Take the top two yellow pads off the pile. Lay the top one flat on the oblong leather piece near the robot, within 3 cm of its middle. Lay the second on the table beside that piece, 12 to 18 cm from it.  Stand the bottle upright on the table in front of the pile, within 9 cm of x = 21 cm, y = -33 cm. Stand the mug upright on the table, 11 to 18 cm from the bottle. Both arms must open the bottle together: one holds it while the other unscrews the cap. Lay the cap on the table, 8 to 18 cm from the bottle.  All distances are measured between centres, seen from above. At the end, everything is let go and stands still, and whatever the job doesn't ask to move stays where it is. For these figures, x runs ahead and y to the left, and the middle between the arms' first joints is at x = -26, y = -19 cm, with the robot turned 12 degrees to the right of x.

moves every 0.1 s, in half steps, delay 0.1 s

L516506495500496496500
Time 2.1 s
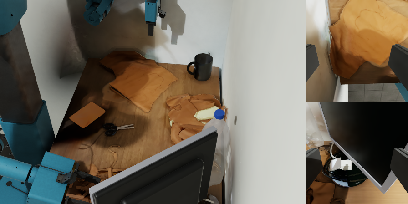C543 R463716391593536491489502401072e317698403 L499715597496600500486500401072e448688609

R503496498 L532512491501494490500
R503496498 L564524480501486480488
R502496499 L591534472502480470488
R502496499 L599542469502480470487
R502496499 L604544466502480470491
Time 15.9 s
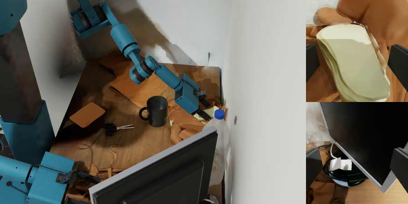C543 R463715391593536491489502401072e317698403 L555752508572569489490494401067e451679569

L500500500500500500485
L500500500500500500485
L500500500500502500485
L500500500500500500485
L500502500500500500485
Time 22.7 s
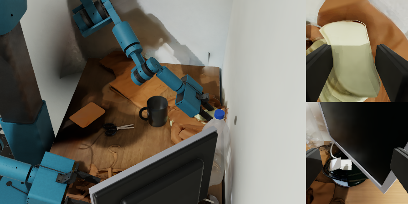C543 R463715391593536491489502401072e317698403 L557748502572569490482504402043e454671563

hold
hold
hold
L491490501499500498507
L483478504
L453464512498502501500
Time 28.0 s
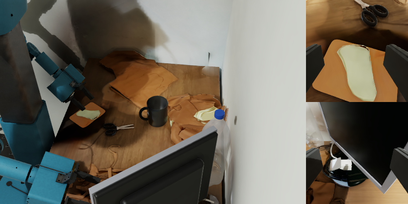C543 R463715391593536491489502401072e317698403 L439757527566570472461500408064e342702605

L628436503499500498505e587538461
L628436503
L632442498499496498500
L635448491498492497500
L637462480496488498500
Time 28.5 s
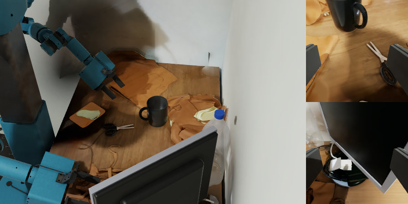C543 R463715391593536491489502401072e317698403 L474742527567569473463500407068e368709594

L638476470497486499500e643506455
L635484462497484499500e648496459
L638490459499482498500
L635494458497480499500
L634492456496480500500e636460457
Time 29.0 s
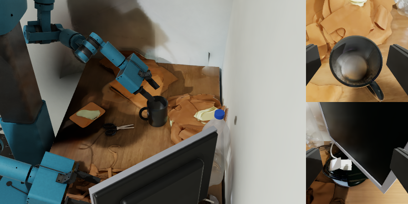C543 R463715391593536491489502401072e317698403 L510739518570569483479497402068e403707579

L631498460497484499500e644450476
L633498466501488497500
L627506475499492498500
L620512479e620426491
L588514488e602436503
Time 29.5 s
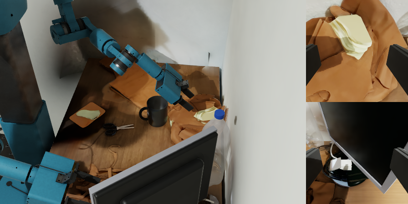C543 R463715391593536491489502401072e317698403 L544743508571570488490493401068e432693569

L562508496
L531508497
L513504499
L504502500e521486510
Le518490512
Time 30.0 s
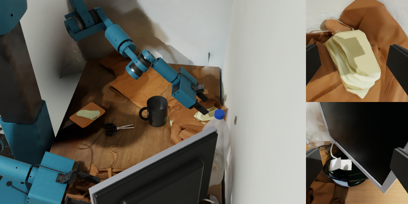C543 R463715391593536491489502401072e317698403 L552745506571569488490494401068e445685569

hold
hold
hold
hold
hold
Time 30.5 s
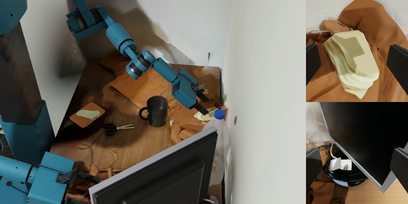C543 R463715391593536491489502401072e317698403 L552745507571569489489495401068e447683569

L503506498503500501500
L506508494
L512516492507500500494
L516524487512500500494e531452463
L514522489509500499494e529450464
L513520494508500497495
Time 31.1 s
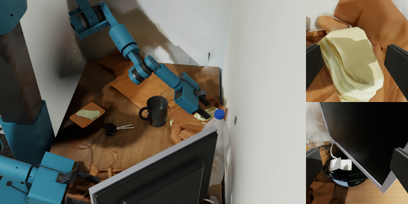C543 R463715391593536491489502401072e317698403 L555750506571570494490501401061e451676564

L507516496
L503508498
L503504501
L503502501
hold
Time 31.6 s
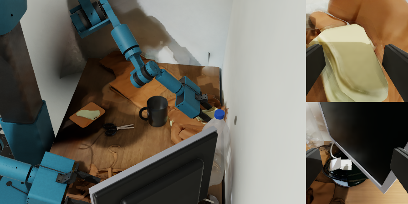C543 R463715391593536491489502401072e317698403 L556753505572569495490503401059e453670559

hold
hold
hold
L500502500
L500504500
hold
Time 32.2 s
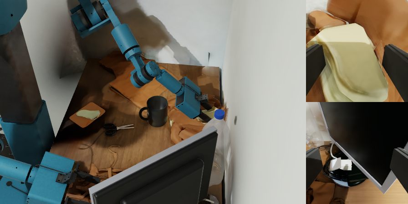C543 R463715391593536491489502401072e317698403 L556753505572569495490503401059e454669559

hold
hold
hold
L500500500500500500493
L500500500500500500493
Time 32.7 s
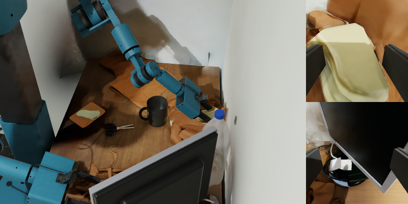C543 R463715391593536491489502401072e317698403 L556753505572569495490503401055e454669558

L500500500500500500485
L499500498500500500485
L500500500500500500485
L500500500500500500493
L500500500500500500493
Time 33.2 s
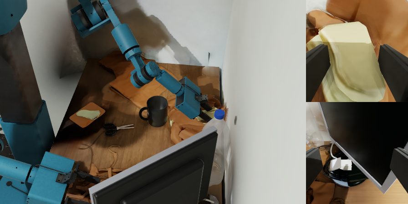C543 R463715391593536491489502401072e317698403 L556753505572569495490503401049e454669559

L497486499500500500493
L494472502
L496486500
hold
hold
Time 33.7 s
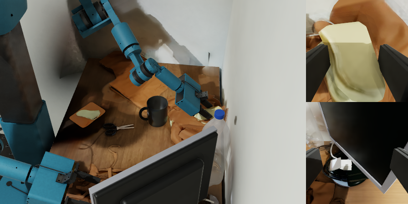C543 R463715391593536491489502401072e317698403 L556749504572569495490504401049e454673564

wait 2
L491488501500500500507
L483478504
L457466518
L432452532498498501500
L407472551498494501500e428590566
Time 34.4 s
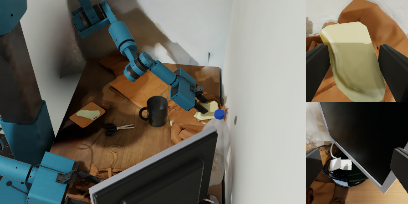C543 R463715391593536491489502401072e317698403 L547741508572569495491503400049e448683573

L392488565497492499500e405596559
L384500571497490502500
L385498569498492501500
L386498567498494501500
L384500568498494501500e382556538
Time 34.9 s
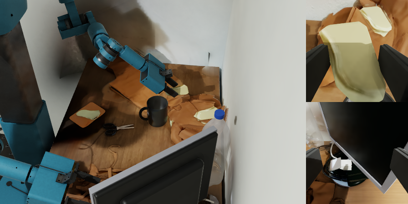C543 R463715391593536491489502401072e317698403 L517737527572569500499501400049e425702590

L383504566498494501500e364552529
L379510567498492504500
L382508564498494501500
L384510563498496501500e363520539
L382516560499496503500e345510529
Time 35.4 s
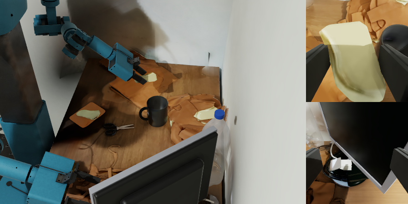C543 R463715391593536491489502401072e317698403 L486737545573568503504501400049e394711602

L378526558499492503500
L382540546498490501500
L384552535499490503500e361476521
L388560530501490502500e358466506
L387566528501488502500
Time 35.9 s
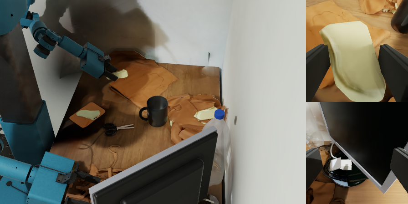C543 R463715391593536491489502401072e317698403 L456748557572568509514499401049e359708609

L389566527502488503500
L391564527501488502500e404456507
L419566519501492502500e427464497
L444574513
L474558505
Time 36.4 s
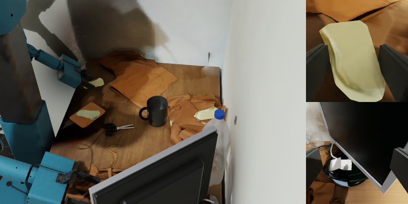C543 R463715391593536491489502401072e317698403 L432766562570569516523499403049e338700611

L491544501
L497526499e493496485
L500512500e486494483
L498506501500498500517
L500502500500498500517
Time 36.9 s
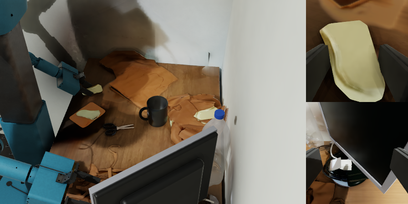C543 R463715391593536491489502401072e317698404 L431772563570569516523500403058e338700611

L500500500500500500508
hold
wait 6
R510498515501500497500 L502488499
R517494530498500494500 L503474498
R534488559498500489500 L516446492500502500500
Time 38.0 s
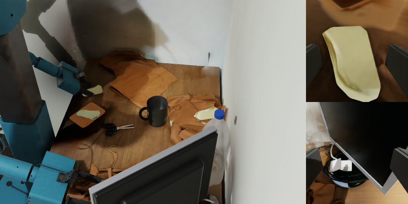C543 R465715394593534490489501401072e320698410 L431770563570569517523500403066e338700609

R549482587499502484500e536514589 L527424487499504503500
R557480599500502481500e542506609 L560430468499514506500e510508465
R557482603496500483500 L592442450498524508500e546526456
R559480602498502482500 L604444447499526510500
R559480602500502481500 L609446444499528510500
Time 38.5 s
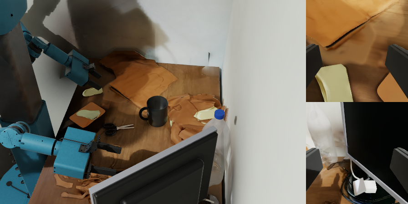C543 R480709420598517489489499401072e331701432 L449753553567574506505503400066e347703601

R561484601499500484500 L611446443498528508500
R574482614494500480500e578552404 L611444443498528508500
R596478619494498476500e613554410 L608436442499530510500
R602478603493496478500e630538447 L605430441502532511500
R603492560495498492500 L590420440508540516500e694492460
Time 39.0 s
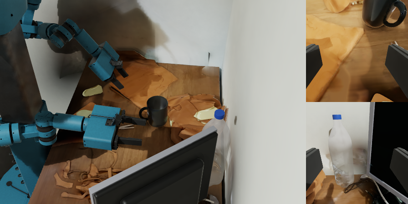C543 R499705445599502488488500401072e352706431 L476738537556582488475503403066e383709588

R605500537 L575408439513546520500e708470461
R605502525e623500480 L558400446516548518493
R601504520e624496467 L537402450518548517493
R574500514 L520404454519548519493e651418454
R546498508 L509404459520548520495e644406461
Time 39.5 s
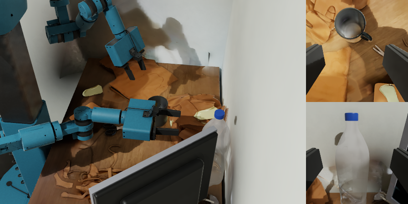C543 R525707451599501488488499401072e380707427 L486715523528594482433506426057e428696574

R522500505 L508404464522548519494
R506498501e518500476 L504406462522546519495
Re515500471 L501410461521544517494e592386457
L500414464519542519495e586382471
L506438480515530512500
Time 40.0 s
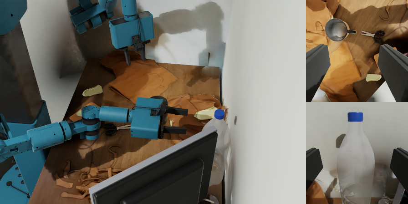C543 R528707452599501488488500401072e387706424 L486692514503600496407502464048e454671563

L504460483509518506500
Re510500482 L500484493504508502500
Re508500483 L502496499e511490510
Le508494509
hold
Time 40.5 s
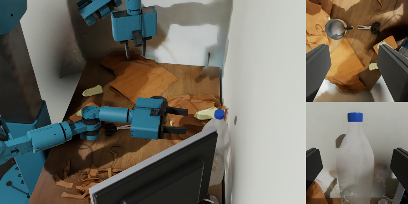C543 R528707452599501488488499401072e387706423 L486687511500600500404500472047e461661560

hold
hold
hold
hold
hold
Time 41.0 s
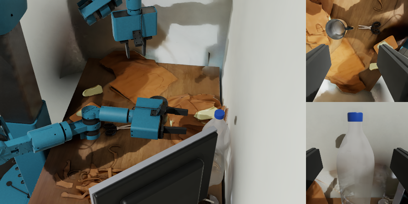C543 R528707452599501488488500401072e389706422 L486687511500600500404500472047e461660561

hold
R512500500
R525500498
R550498496
R572496494e581474481
R581492493e591466479
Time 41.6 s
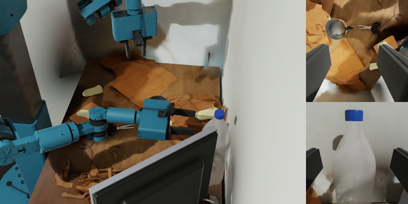C543 R538707451599502488488500401072e397703421 L486687511500600500404500472047e461660561

R584492493
R570494490
R555494493
R536496496
R519496500
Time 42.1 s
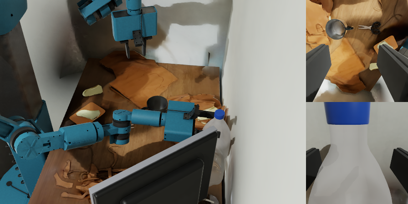C543 R555706448599501487487499401072e414695420 L486687511500600500404500472047e461660561

R507498500
Re506496491
Re507496493
hold
hold
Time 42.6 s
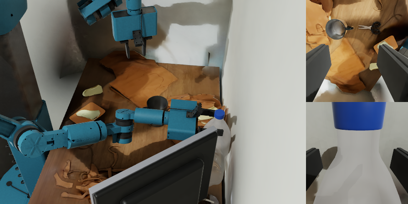C543 R555707449599501488488499401072e416694419 L486687511500600500404500472047e461660561

hold
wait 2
R501500502501500497460
R500500500501500497460
R500500500500500500460
R500500500500500500460
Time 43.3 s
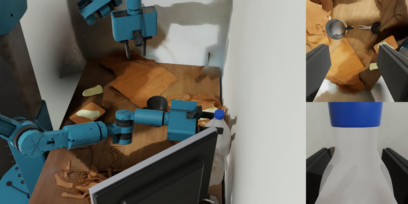C543 R555707449599501488488500401051e416694419 L486687511500600500404500472047e461660561

R500500500500500500460
R500498500500500500460
R498490501
R497482502
R494466502
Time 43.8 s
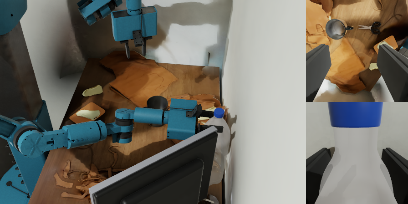C543 R555705450599501488488500401051e416694419 L486687511500600500404500472047e461660561

R491454501
R491464501
R494476502e502500484
R498488501e506496484
hold
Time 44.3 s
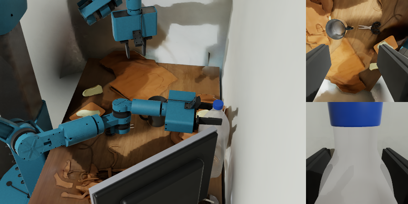C543 R553697450599501488488500401051e414695418 L486687511500600500404500472047e461660561

hold
hold
R491498501
R483498504500498500490
R469500511500494500490
R455498515500492500490
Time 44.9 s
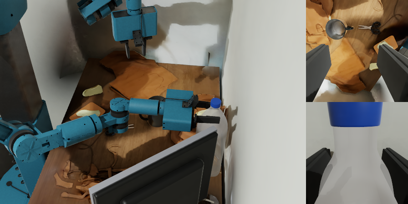C543 R550696451599500490490500401051e410697416 L486687511500600500404500472047e461660561

R432498520500490500490e450528468
R416496526500488500490e438530464
R409496533500486500490
R405500538501484502490
R406504546501484502490
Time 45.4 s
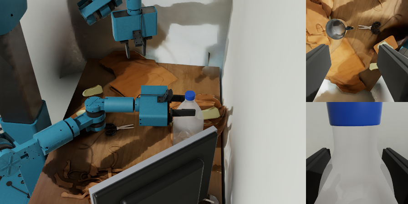C543 R528694459600501502502500400052e395704410 L486687511500600500404500472047e461660561

R409504552500484500490
R416508562500484500490
R422510567500484500490
R422510572501482502490
R426512574501482502490
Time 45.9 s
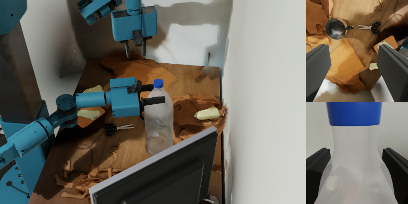C543 R505695476598500518518501402052e380708409 L486687511500600500404500472047e461660561

R432512568500484500490
R436512563500486500490
R454516547498490501490
R470518531500492500490
R481514519
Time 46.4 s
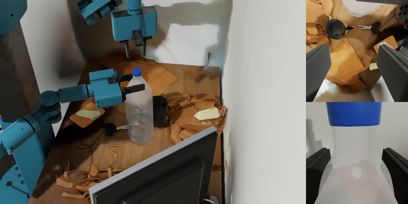C543 R491699491596500530530500404052e373709410 L486687511500600500404500472047e461660561

R490510511
R496504505
hold
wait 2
R500508500
R500514500
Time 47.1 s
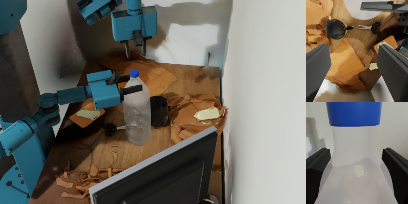C543 R489701492595500530530500405052e372709409 L486687511500600500404500472047e461660561

R500524500 L501500490e520480516
R500532500 L500502481e525472517
R500522500 L502504463
R500512500 L500506438
R500504500 L498506430e513450475
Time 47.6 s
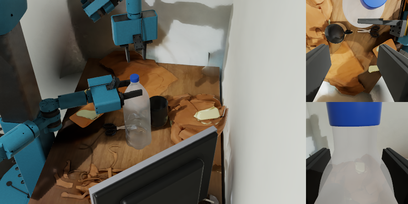C543 R489707492595500530530500405052e373709408 L486688503500600500404500472047e465654561

L497506433e525432486
L502502458
L504500476
L502500489
hold
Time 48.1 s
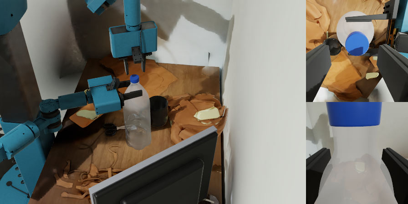C543 R489707492595500530530500405052e373709408 L486689491500600499404500472047e467644557

hold
hold
L497512499
L496522498
L495534496
L495544496
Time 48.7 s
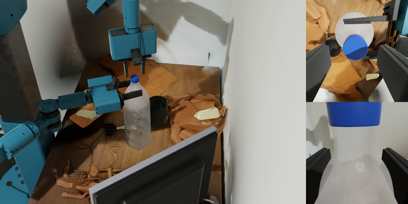C543 R489707492595500530530500405051e373709408 L485693490501600499404500473047e467645557

L497532499
L498518501
L500508500
hold
hold
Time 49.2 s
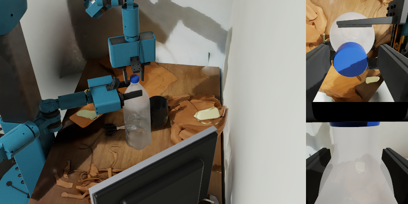C543 R489707492595500530530500405051e373709408 L485697490500600499404500472047e466648557

hold
L503500501500500500492
L505500504500500500492
L504500502500500500460
L503500501500500500460
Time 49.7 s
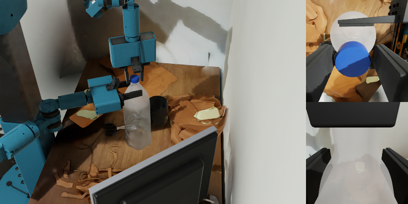C543 R489707492595500530530500405051e373709408 L485698491501600500404500472030e466649558

L500500500500500500471
L500500500500500500471
L500500500500500500471
L500500500500490500490
L500500500500478500490
L500500500500456500490
L500500500500438500490
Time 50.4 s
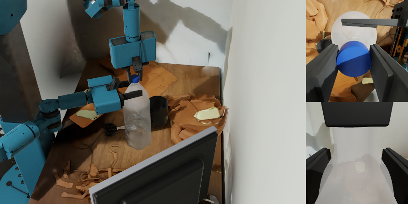C543 R489707492595500530530500405051e373709408 L486698490501600500411500454030e465649557

L499500498500430500490
L500500500500428500490
L500500500500428500490
L500500500500428500490
L500500500500428500490
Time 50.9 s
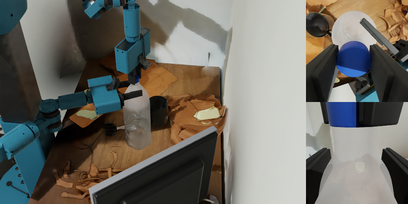C543 R489707492595500530530500405051e373709408 L486698491500600500464500407030e465649557

L500500500500428500490
L500496500500428500490
L500494500500428500490
L500492500499428498490
L500492500499428498490
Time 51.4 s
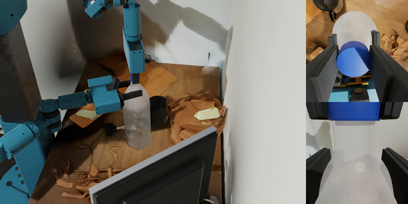C543 R489707492595500530530500405051e373709408 L486697491501600500535500406030e465648557

L500490500500432500490
L500486500500434500490
L500488500500454500490
L500492500500474500490
L502496499500486500490
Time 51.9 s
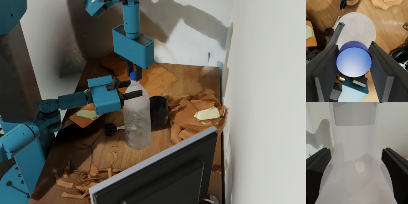C543 R489707492595500530530500405051e373709408 L486694491500600500577500436030e466647557

hold
hold
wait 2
L498486501
L497472502
R500500500500498500522 L466484546
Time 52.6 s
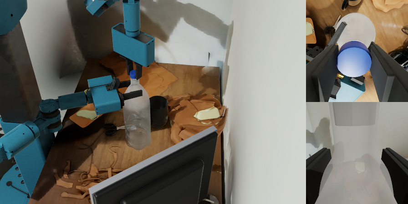C543 R489707492595500530530500405051e373709408 L485691491500600501578500437030e466649560

R500502500500498500522 L434498590
R502500499500500500516 L424522604
L422536603
L440582580e444620553
L458622553e424628549
